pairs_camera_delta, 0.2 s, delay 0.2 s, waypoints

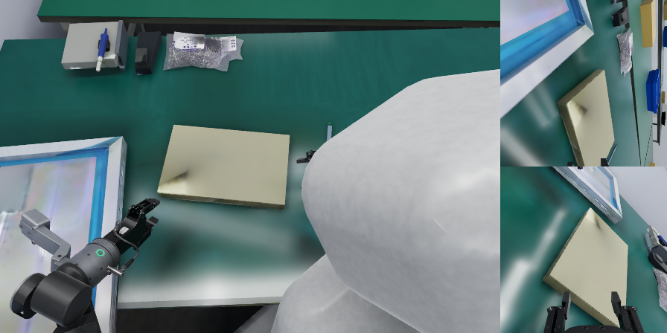R 120 16 875, -90 9 43, -18 -97 -17, 52. L -191 91 793, 34 -36 87, 24 -86 -45, 35. Camera 852, 0 -50 -87

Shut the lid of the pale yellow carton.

R: position x=+14 y=-4 z=-9 rotation rx=-0.2 ry=+0.3 rz=-0.2 grip=+1 | L: position x=+0 y=+0 z=+0 rotation rx=+0.0 ry=+0.0 rz=-0.1 grip=+1
